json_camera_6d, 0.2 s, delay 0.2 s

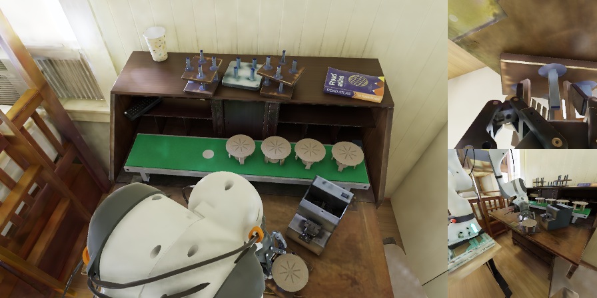R 170 366 893, 55 77 33, 60 -63 49, 63. Camera 947, -4 -63 -77
{"arm": {"position": [0.170, 0.366, 0.893], "rotation": [-0.583, 0.068, 0.810, 0.602, -0.633, 0.486], "gripper": 0.063}}

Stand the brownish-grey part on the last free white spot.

{"arm": {"position": [0.167, 0.331, 0.849], "rotation": [-0.583, 0.066, 0.809, 0.604, -0.631, 0.487], "gripper": 0.048}}
